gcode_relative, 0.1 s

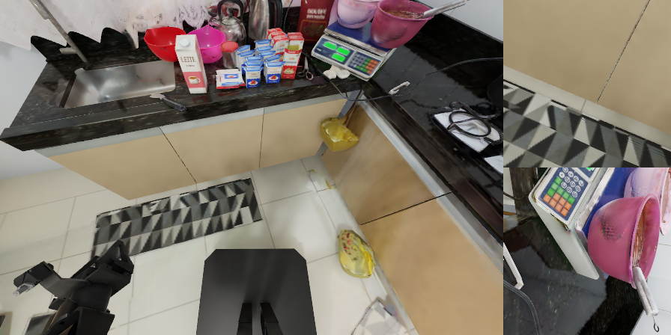R 627 -589 343, 85 22 -48, 47 8 88, 65. L 242 347 77, 77 38 -52, 55 -81 22, 54. Base. Camera 218 25 503, 50 0 -87, -1 -100 0

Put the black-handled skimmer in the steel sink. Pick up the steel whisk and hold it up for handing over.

T2 G91 G1 X0.0 Y0.0 Z0.0 A0.0 B0.0 C0.0 S54.2
M100 (base) 4.8 0.6 -0.1
